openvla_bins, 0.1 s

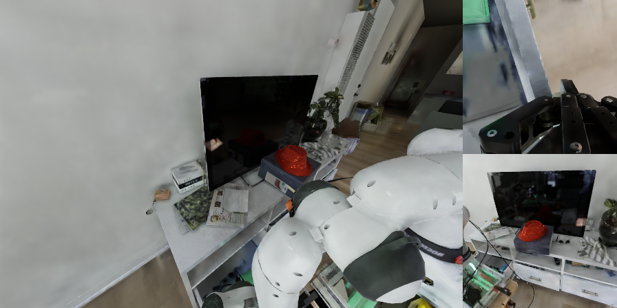R 17 708 580, 21 82 53, 35 45 -82, 0. Camera 1157, 4 -85 -53

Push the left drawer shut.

123 123 135 133 125 133 0
